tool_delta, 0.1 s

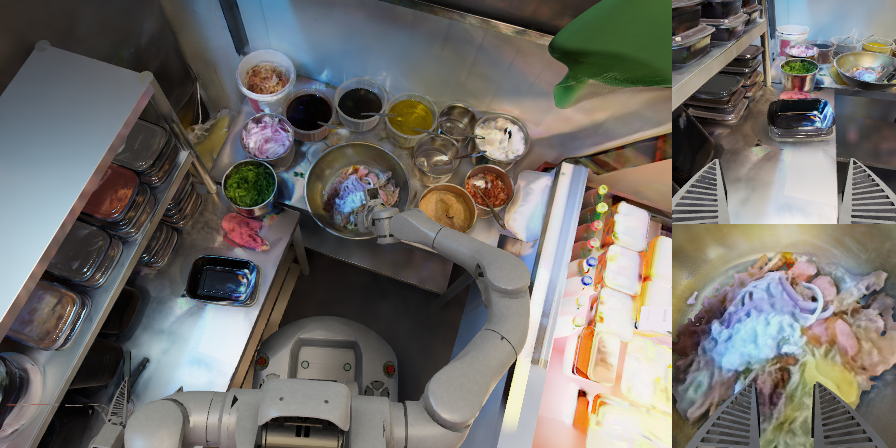R 96 1372 533, -9 90 42, 98 0 20, 53. L -431 1129 7, 11 57 82, 99 0 -14, 119. Camera 1407, 0 94 34, 100 0 0

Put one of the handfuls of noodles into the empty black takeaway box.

R520500474500500500498 L500500500
